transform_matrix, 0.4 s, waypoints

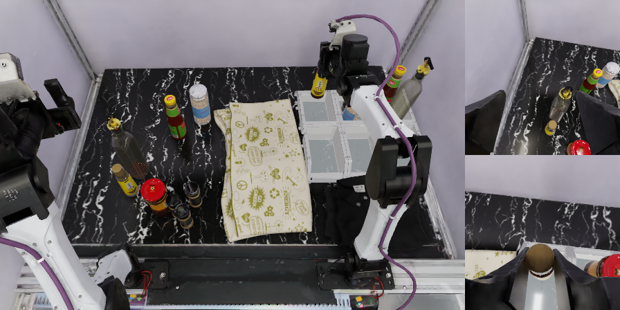R 571 -254 232, 92 12 -38, 13 -99 1, 29. L 230 380 462, 96 21 -20, 22 -98 1, 86. Camera -177 6 953, 51 2 -86, 0 -100 -2
right matrix: 0.371 0.134 0.919 0.571 0.058 -0.991 0.121 -0.254 0.927 0.008 -0.376 0.232; gripper: 0.029
left matrix: 0.195 0.216 0.957 0.230 0.049 -0.976 0.210 0.380 0.980 0.005 -0.201 0.462; gripper: 0.086

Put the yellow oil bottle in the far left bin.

right matrix: 0.351 0.107 0.930 0.576 0.039 -0.994 0.100 -0.252 0.936 0.001 -0.353 0.177; gripper: 0.000
left matrix: 0.195 0.215 0.957 0.230 0.049 -0.977 0.209 0.380 0.980 0.005 -0.201 0.463
